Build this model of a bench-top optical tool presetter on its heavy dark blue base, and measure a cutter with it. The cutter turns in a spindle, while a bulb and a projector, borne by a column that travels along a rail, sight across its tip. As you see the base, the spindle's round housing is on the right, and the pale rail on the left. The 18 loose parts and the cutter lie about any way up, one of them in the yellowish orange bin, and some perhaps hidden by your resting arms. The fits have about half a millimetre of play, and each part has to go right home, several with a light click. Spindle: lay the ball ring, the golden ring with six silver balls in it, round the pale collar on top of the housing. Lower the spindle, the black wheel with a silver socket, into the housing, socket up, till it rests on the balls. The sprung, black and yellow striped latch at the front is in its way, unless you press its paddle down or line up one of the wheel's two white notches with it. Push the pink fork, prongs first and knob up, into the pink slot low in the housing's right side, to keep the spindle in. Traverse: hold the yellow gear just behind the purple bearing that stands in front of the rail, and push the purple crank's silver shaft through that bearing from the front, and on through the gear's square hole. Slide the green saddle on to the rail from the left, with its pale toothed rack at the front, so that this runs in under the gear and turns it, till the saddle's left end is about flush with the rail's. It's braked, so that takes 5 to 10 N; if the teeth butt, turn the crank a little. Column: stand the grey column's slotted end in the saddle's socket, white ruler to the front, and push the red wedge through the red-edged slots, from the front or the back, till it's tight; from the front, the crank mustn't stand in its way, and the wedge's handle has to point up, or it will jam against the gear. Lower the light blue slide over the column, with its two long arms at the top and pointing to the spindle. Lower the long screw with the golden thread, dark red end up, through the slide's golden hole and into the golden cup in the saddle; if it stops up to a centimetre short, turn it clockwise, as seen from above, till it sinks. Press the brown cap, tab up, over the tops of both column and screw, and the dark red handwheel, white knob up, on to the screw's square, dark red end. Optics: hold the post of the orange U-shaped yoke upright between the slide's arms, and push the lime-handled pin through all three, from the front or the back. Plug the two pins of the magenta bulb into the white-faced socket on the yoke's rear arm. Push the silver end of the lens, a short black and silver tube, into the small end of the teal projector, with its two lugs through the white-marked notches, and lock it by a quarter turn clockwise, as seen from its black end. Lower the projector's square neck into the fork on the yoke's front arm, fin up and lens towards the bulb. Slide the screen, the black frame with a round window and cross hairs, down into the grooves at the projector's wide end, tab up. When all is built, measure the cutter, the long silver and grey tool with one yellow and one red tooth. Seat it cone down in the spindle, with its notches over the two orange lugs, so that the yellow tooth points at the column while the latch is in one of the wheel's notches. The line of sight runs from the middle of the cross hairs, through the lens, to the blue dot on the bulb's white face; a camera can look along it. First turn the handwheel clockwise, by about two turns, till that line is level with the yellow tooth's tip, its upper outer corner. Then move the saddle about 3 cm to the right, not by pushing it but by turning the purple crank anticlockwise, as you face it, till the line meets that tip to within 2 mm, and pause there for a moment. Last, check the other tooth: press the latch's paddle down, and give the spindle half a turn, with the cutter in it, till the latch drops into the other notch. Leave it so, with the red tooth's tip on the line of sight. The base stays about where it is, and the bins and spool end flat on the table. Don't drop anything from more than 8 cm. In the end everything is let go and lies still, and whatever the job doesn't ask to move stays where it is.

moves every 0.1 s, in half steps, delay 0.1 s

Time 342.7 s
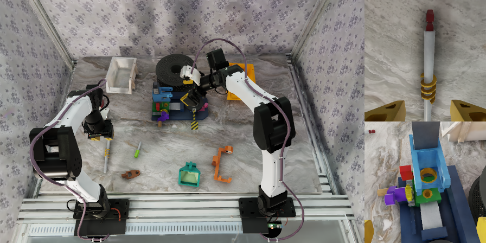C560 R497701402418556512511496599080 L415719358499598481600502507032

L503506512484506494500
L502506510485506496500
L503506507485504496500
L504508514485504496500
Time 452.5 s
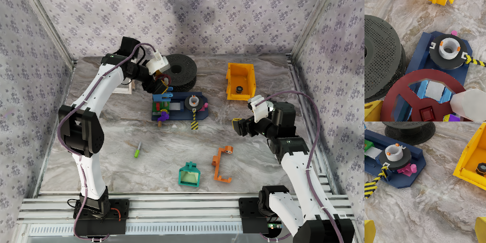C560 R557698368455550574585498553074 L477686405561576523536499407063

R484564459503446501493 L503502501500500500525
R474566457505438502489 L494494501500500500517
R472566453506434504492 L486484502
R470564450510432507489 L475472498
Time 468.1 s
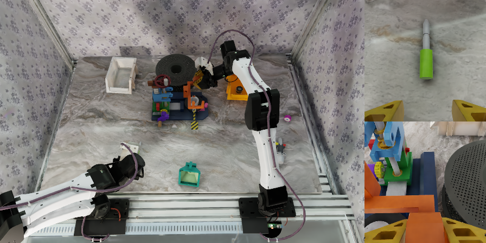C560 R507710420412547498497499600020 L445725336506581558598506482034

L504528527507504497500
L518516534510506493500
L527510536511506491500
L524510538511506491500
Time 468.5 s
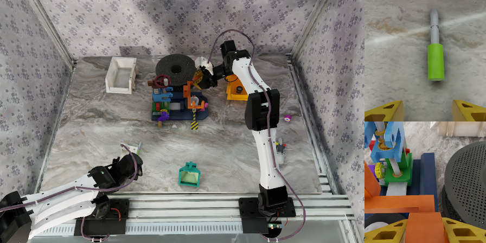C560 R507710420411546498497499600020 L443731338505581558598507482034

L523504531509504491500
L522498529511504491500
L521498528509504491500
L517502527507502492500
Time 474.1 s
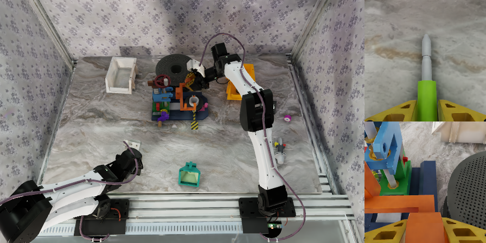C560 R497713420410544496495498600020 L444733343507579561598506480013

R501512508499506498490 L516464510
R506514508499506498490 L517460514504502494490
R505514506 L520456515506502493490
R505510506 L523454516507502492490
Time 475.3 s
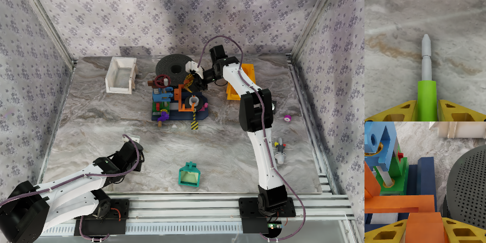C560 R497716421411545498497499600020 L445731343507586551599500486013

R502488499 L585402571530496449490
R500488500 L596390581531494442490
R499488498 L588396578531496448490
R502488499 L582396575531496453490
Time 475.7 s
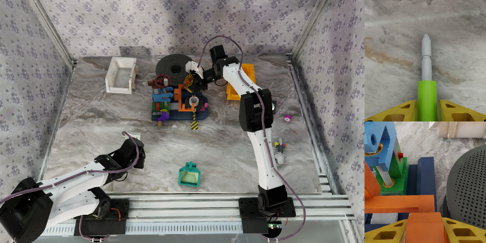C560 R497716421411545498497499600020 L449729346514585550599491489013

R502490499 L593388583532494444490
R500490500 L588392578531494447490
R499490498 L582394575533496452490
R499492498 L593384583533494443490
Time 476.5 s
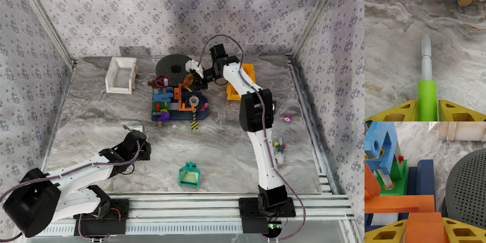C560 R497715421411545498497498600020 L455727351523583552597476496013

L585386576531496448490
L580388574531498453490
L570390567534500458490
L586382577533496447490
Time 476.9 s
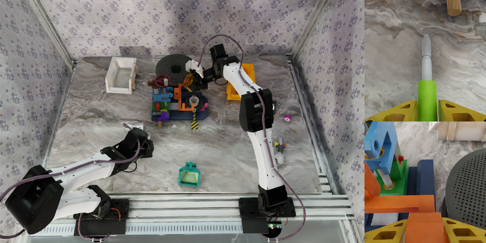C560 R497715421411545498497498600020 L458726353527581552595469498013

L583384576532496450490
L579384572531496453490
L569386565534500458490
L584378578533496447490
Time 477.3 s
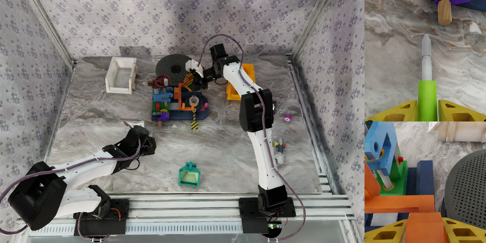C560 R497714422411545499497497600020 L461725355530579553593463501013

R499504498 L582380575532496450490
R499504498 L577382573533498452490
R502504499 L568384563534500458490
R502504499 L584376574533496447490
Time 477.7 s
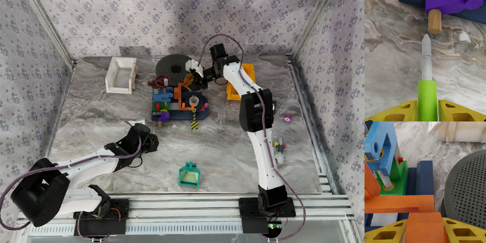C560 R497714422411545499497497600020 L463724357533577554591458503013

R502504499 L582378573532496450490
R499504498 L578378570533498452490
R499504498 L569380561534502458490
R499504498 L583372572533498447490
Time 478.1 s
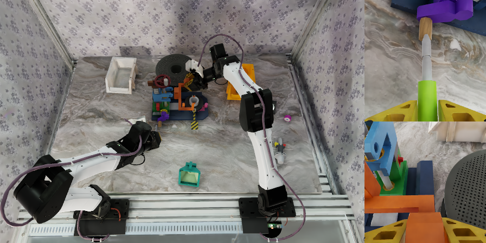C560 R497714422411545499497497600020 L466723359536575555588453506013

R499504498 L581374571534498449490
R501504497 L577376568533500452490
R501504497 L567378560534502458490
R501504497 L563382557534502463490
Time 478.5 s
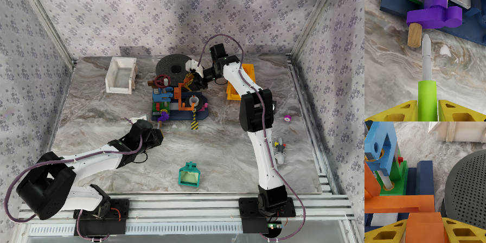C560 R497714422411545499497497600020 L469721361540573556585447508013

R501504497 L561384556534502463490
R501504497 L575376569534500454490
R501504497 L569384565531500457490
R499504498 L566400562527498457490
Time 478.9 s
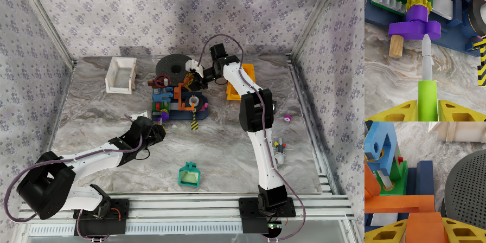C560 R497714421411545499497498600020 L474715366546566560579439506013

L556418551522496461490
L550424556519496465490
L544422557521498469490
L539422557522500470490
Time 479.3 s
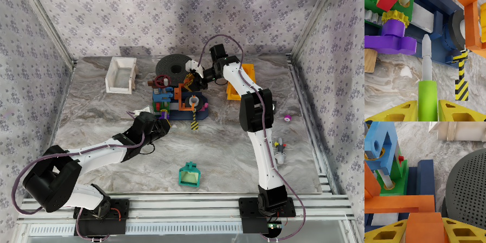C560 R497715421411545498497498600020 L477714370549562561574433509013

L535426552523500474490
L532430547522502477490
L531432545521502479490
L528430547522502481490
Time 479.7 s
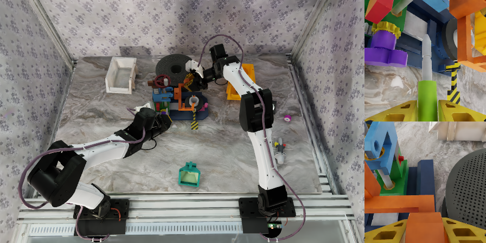C560 R497715421411545498497498600020 L478713374550560562571431510013

L529432548522502481490
L528434542523502483490
L527436536523502483490
L527436530523504483490
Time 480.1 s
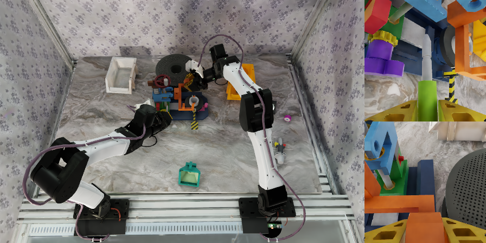C560 R497715421411545498497498600020 L478713376550560562571430510013

L527434530523504483490
L527436530523502483490
L524436529522502486490
L523440527520502486490
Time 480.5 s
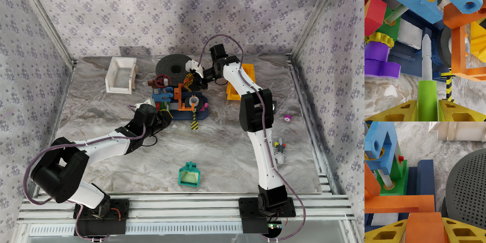C560 R497715421411545498497498600020 L479711377552558563569428508013

L518454520517502488490
L512468512514502492490
L507482506509502496490
L503492503
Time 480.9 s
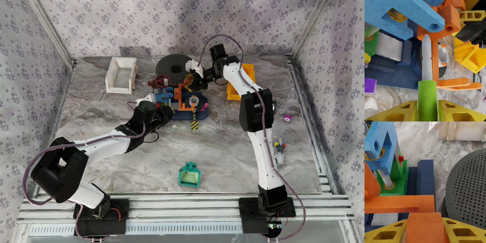C560 R497715421411545498497498600020 L481705380555550567566425503013

hold
hold
L498504496
L498506496
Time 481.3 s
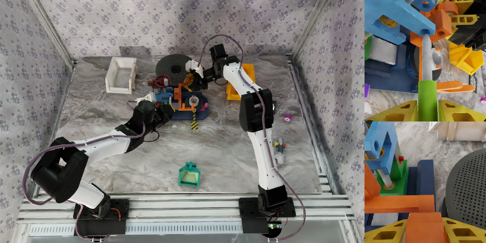C560 R497715421411545498497498600020 L482704380555549567565424502013

L498506496
L498506496
L498506496
L498506496
L498506496
L498506496
R499500498498502496490 L498506501
R496500495499502494490 L501508506
R498500495499502494490 L501508506
R498500496499502494490 L501506506
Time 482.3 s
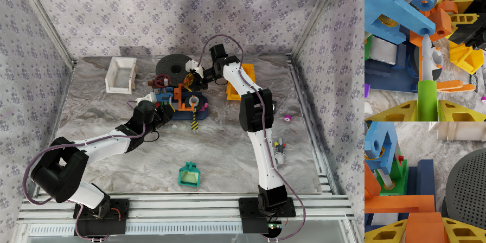C560 R498715421411546499497498600020 L482705380555550567566425502013

R497498497 L498500505
R497496497 L498496505
R497496497 L498496505
R495494498 L498496505
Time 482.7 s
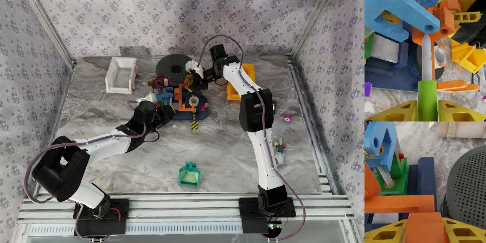C560 R498716421412547499498499600020 L482706380555550566566425502013

R495494498 L498496505
R495492498 L498496505
R497490497 L500496504
R497490499 L502496504
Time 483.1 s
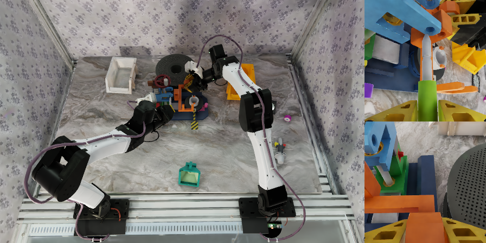C560 R497716421412548499498499600020 L481706380555550567566425502013

R500490500 L503496503
R501490502 L503496503
R501490502 L503496503
R501490502 L503494503
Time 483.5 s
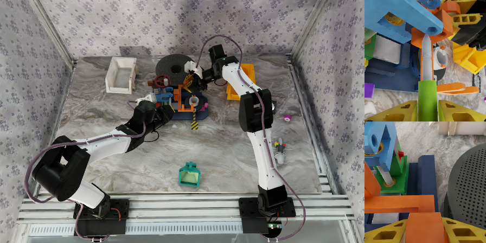C560 R497716421412548499498499600020 L482706380555550567566425502013

R501490502 L502494504
R501490502 L501494502
R501492502
R501496502
hold
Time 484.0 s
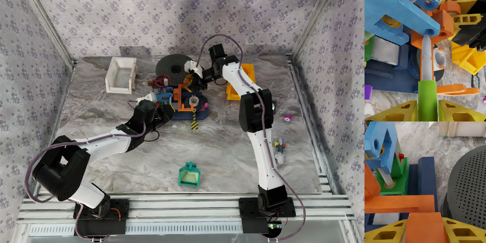C560 R497715421412548499498499600020 L482705381555550567566425502013

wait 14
R497500499
R496500500
R495500498
R492502497
R490502498
R488502497
R483502497
R480502496
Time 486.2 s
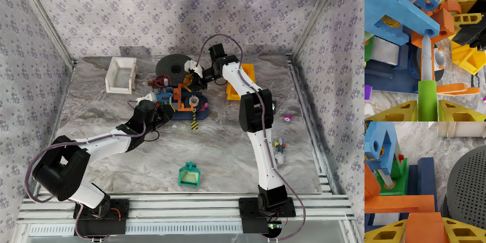C560 R497715421412548499499500600020 L482705381555550567566425502013

R477502497
R475502498
R475502503
R475502503
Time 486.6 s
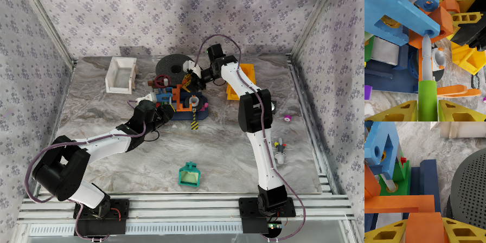C560 R495714420412548498499501600020 L482705381555550567566425502013

R472504502
R472508502
R475510503
R475510503
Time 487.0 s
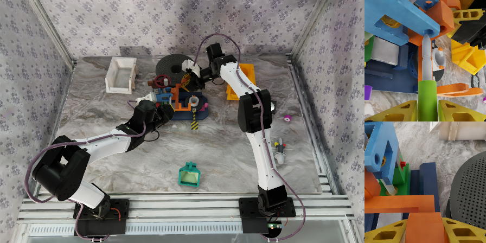C560 R495714420412548499499501600020 L482705381555550567566425502013

R477510502
R477512502
R478512501
R481514502
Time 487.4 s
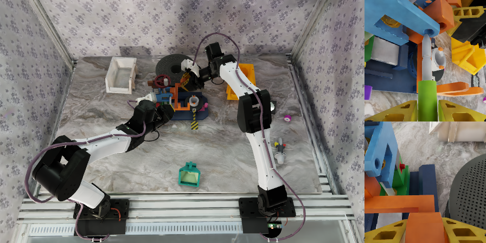C560 R493713420412548499499499600020 L482705381555550567566425502013

R490518502
R496518502
R501520502
R502520499
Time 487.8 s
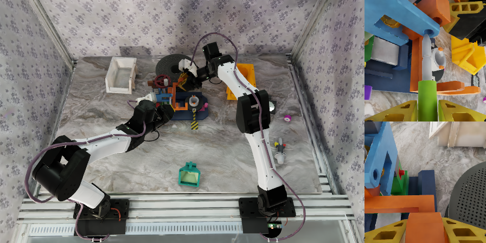C560 R491712421412548500498498600020 L482705381555550567566425502013

R502518499
R502518499
R502518499
R502516499
R502512499
R502510499
R502510499
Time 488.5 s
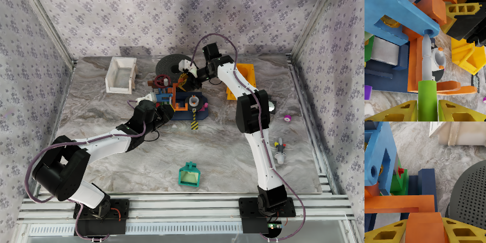C560 R491713421412547499498498600020 L482705381555550567566425502013

R502508499
R502508499
R502508499
R502508499
R502508499
R502508499
R502508499
R502508499
R502506499
R502506499
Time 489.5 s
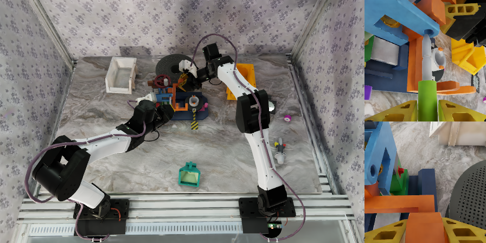C560 R491714421412547499498498600020 L482705381555550567566425502013

R502504499
hold
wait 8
R501496497
R501496497
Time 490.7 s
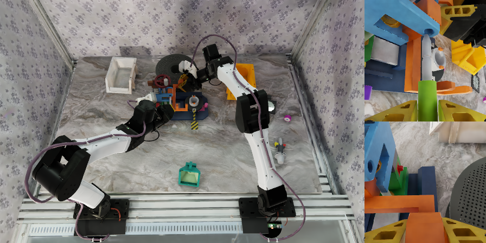C560 R491715421412548499498499600020 L482705381555550567566425502013

R502496499
R499496498
R499494498
R500492500
R500492500
R500492500
R500492500
R500492500
R500492500
R500492500
R500492500 L501500502
R500492500 L500500504
R500492500 L501500506
R500492500 L500500509500502500490
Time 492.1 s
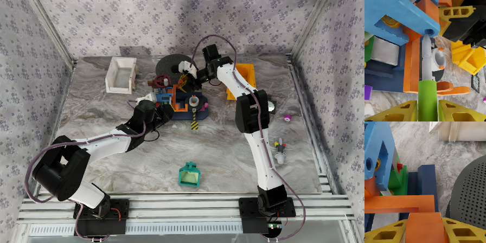C560 R491715421412548499498499600020 L481705381555550567566425502013

R500492500 L501498508
R500492500 L502498510
R500492500 L502498510
R500494500 L502498510
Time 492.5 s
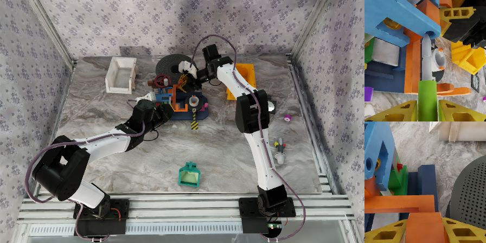C560 R491715421412548499498499600020 L481705381556550566566425501013

R500492500 L502498510
R500492500 L502498510
R500492500 L503500507
R500494500 L503506503
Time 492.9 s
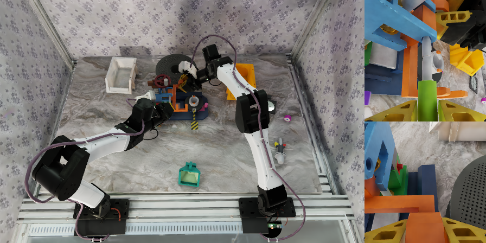C560 R491716421412548499498499600020 L481704382556549567565424501013

R500494500 L503508503
R500494500 L503506501
R500494500 L500506500
R500494500 L502504499
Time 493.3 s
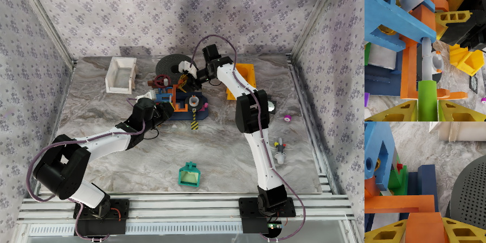C560 R491715421412548499498499600020 L482705382556549566565424501013

R500494500 L502504499
R500494500 L502504499
R500494500 L501504497
R500494500 L501504497
R500494500 L501504497
R500494500
R500494500
R500494500
R498494501
R498494501
R498494501
R498494501
R498494501
R498494501
R498494501
R498494501
R498496501
hold
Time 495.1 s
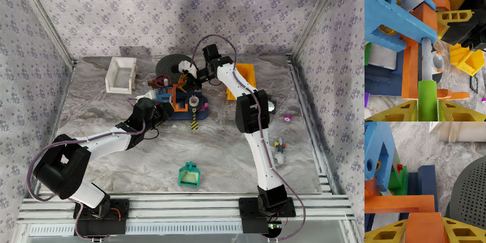C560 R491715421412548499498499600020 L482705382556549566565424501013

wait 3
L499502503
L500502504
L501502506
L501502508
L502502510
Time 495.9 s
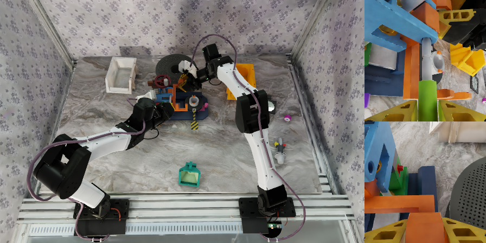C560 R491715421412548499498499600020 L482705383556550567566425501013

L501502513
L502502510
L502502505
hold
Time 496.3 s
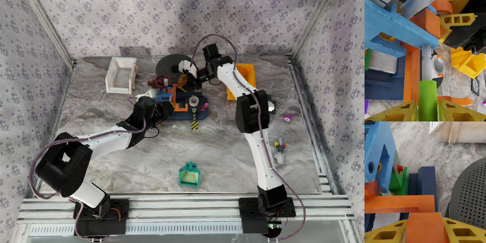C560 R491715421412548499498499600020 L481705384555549567566425501013

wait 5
L501502502
L502502504
L501502506
L501502508
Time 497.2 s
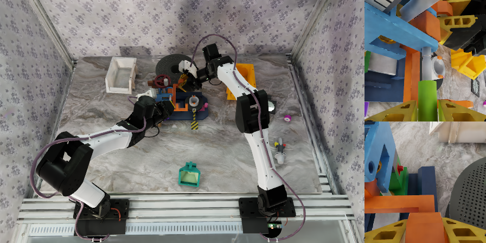C560 R492715421412548499498499600020 L482705385555549567566425501013

L501502508
L501502506
L502502504
L502502505
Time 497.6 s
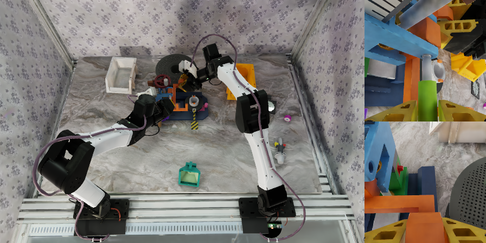C560 R491715421412548499498499600020 L482705387555549567566425501013

hold
hold
hold
hold
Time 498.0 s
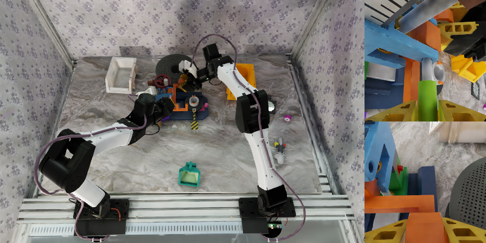C560 R491715421412548499498499600020 L482705387555549567566425501013

hold
hold
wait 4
L500502504500500500508
L501502511
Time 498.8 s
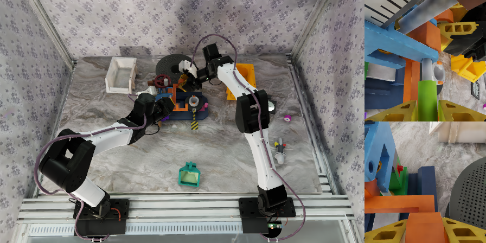C560 R492715421412548499498499600020 L482705387555549567566425501013

L501502517
L498500521
L497498517
R500502496 L498498519
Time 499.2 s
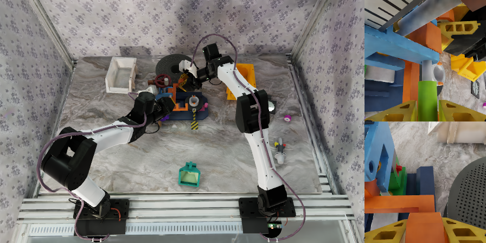C560 R492714421412548500498498600020 L482705389557550565565424501014

R500502496 L497498521
R500502496 L496498524
R498502496 L495496528503494501500
R498502496 L496496530504494500500
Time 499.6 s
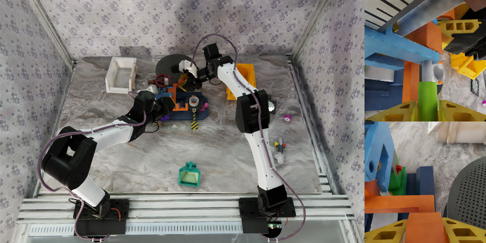C560 R492714421412548500498498600020 L482705389558551564565424501014

R498502496 L495496533504492500500
R498502496 L496496530506492499500
R498502496 L494494529507490501500
R498502496 L493492527509490500500
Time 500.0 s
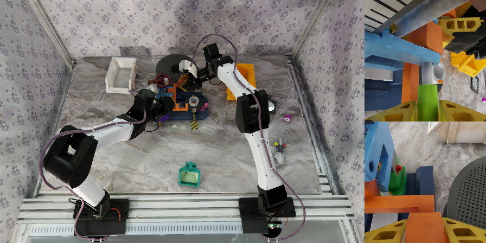C560 R492714421412548500499498600020 L483706389559552562565424501014

R498502496 L493492527509490500500
R500502496 L493492527509490500500
R498502496 L493492527509490500500
R498502496 L492492526509490500500
R498502496 L492492526509490500500
L492492526509490500500
L492490526509490500500
L491490524509490500500
L489490525509490500500
L489490525509490500500
L490490518511488499490
L490488511513484500490
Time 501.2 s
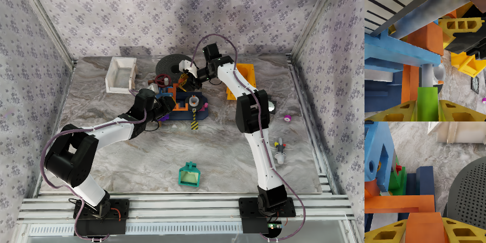C560 R492714421412548500499498600020 L483706390559552562565424501013

L489488505513482500490
L485488500516480501490
L483488506516482501490
L482486508513484500490
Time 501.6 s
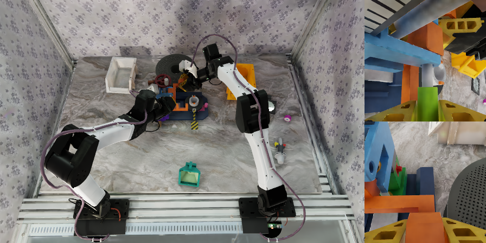C560 R491714421412547499497497600020 L483706390558551563566425500013

L482486513512484501490
L482488513511484504490
L481488515510484502490
L480488518508482499490
L479488521510482498490
L477486522512480497490
L479486523511482499490
L480486524512482501490
L481486526512482501490
L482486528511484499490
L484486532511484499490
L484486533511484499490
L485486535511484499490
L484486538511484499490
L486486537511484499490
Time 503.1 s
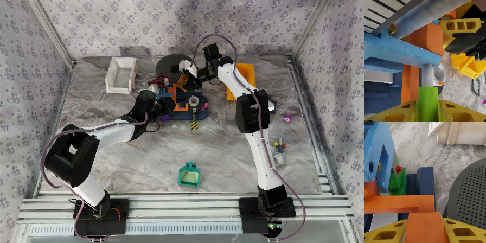C560 R491714421412547499498497600020 L483706390558551564566425500013

L486486537511484499490
L486486537512484501490
L486486537512484501490
L485486535512484501490
L486486537512484501490
L486486537512484501490
L485486535512484501490
L485486535512484501490
L485486535512484501490
L485486535512484501490
L485486535512484501490
L485486535512484501490
L487486526511484499490
L488488517511486499490
L488488508509486500490
L487488500509484500490
L485488505509486500490
L484488509511486499490
L483488512508486503490
L482490515507486506490
L482490515505484502490
L481490517505484498490
L480490520507482497490
L479488521509480496490
L483488521508482499490
L486488522510484502490
L485488525510484502490
